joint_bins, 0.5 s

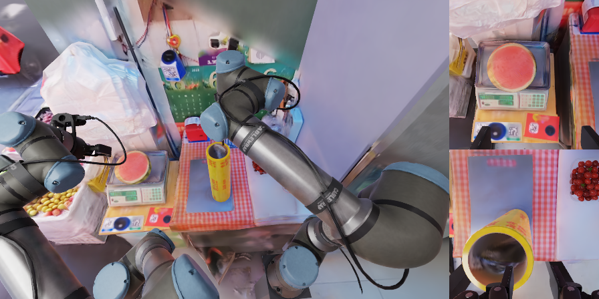R joints -47 -82 -85 -103 92 43, 395 -109 590, 0 1 -100, 0 -100 -1, 40. L joints -45 -54 -110 -86 73 40, 369 364 593, 46 0 -89, 1 -100 0, 87. Camera -104 -66 1166, 62 -3 -78, -8 -100 -2

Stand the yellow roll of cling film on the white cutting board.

128 132 111 140 128 128 116 128 128 128 128 128 128 254
